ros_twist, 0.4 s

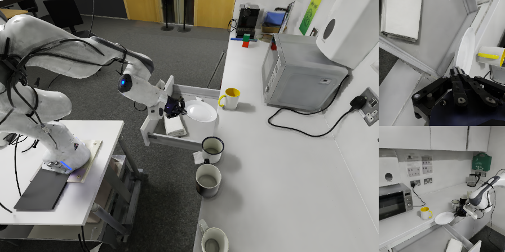R 572 151 64, 59 35 -73, 63 36 69, 3. Camera 601 -458 629, -1 68 -74, 100 1 0

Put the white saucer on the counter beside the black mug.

twist: {linear: {x: 0.131, y: -0.059, z: 0.008}, angular: {x: 0.02, y: -0.02, z: -0.41}}
gripper: {position: 0.001}
